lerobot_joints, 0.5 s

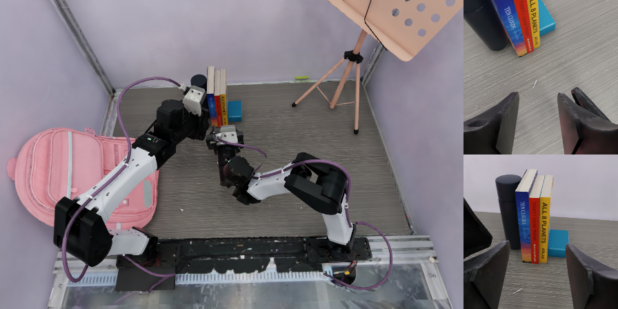R joints 63 113 57 78 56 -19, 347 46 227, 98 8 19, 8 -100 1, 59. L joints -28 75 60 -11 0 0, 363 118 241, 80 -41 -44, -46 -89 -1, 38. Camera -188 6 964, 51 2 -86, -2 -100 -4
{"right_j1.pos": 62.6, "right_j2.pos": 112.9, "right_j3.pos": 56.8, "right_j4.pos": 77.6, "right_j5.pos": 56.3, "right_j6.pos": -19.0, "right_grip.pos": 69, "left_j1.pos": -27.8, "left_j2.pos": 74.8, "left_j3.pos": 59.7, "left_j4.pos": -10.6, "left_j5.pos": -0.5, "left_j6.pos": 0.4, "left_grip.pos": 44}

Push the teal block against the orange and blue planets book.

{"right_j1.pos": 62.7, "right_j2.pos": 112.9, "right_j3.pos": 56.8, "right_j4.pos": 77.6, "right_j5.pos": 56.1, "right_j6.pos": -19.0, "right_grip.pos": 80, "left_j1.pos": -17.2, "left_j2.pos": 67.1, "left_j3.pos": 58.8, "left_j4.pos": -18.9, "left_j5.pos": 6.6, "left_j6.pos": 3.5, "left_grip.pos": 71}
